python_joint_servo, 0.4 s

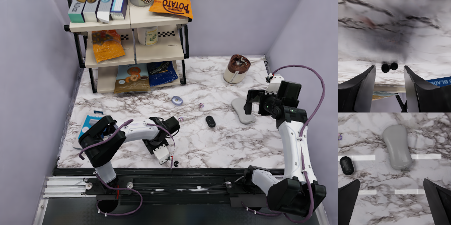R joints -13 59 57 -40 -11 -10, 290 -341 204, 75 3 -66, 3 -100 -1, 104. L joints -53 97 52 -45 -16 94, 230 140 16, 21 17 -96, -55 83 3, 41. Camera -184 54 959, 50 -1 -86, -1 -100 1
right.servo_j([-0.219, 1.038, 1.001, -0.696, -0.185, -0.167])
right.gripper.move(0.104)
left.servo_j([-0.925, 1.695, 0.911, -0.785, -0.271, 1.636])
left.gripper.move(0.041)

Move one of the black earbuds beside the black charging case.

left.servo_j([-0.921, 1.696, 0.896, -0.764, -0.268, 1.636])
left.gripper.move(0.042)
